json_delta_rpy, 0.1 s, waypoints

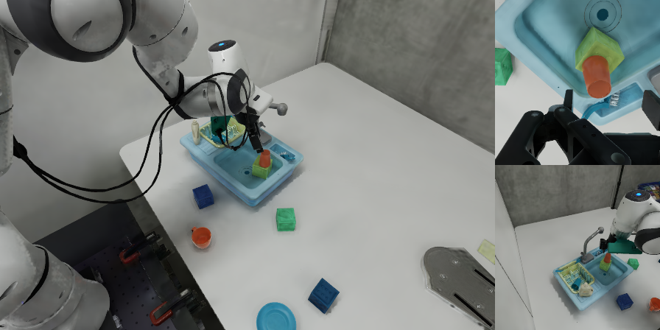R 624 143 192, 24 -13 -96, 51 86 1, 72. Camera 191 -363 828, 41 53 -75, 79 -61 0

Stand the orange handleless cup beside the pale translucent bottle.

{"arm": {"position": {"x": 6.3, "y": -1.6, "z": -6.8}, "rotation": {"roll": -0.1, "pitch": 1.7, "yaw": -0.1}, "grip": 0.83}}
